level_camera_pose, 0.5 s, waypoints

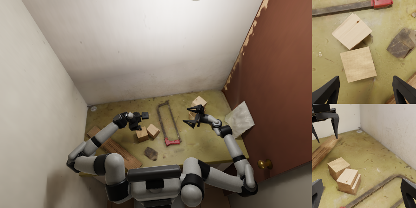R 166 989 564, -91 21 35, 37 2 93, 89. L -137 1079 542, 40 92 3, 10 -1 -100, 62. Camera 1304, -2 84 55, 100 3 0
R541747391409521535537502593089 L466770385540592503510499400062

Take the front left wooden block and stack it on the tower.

R541747391409521535537502593090 L466780390505600501527500404086
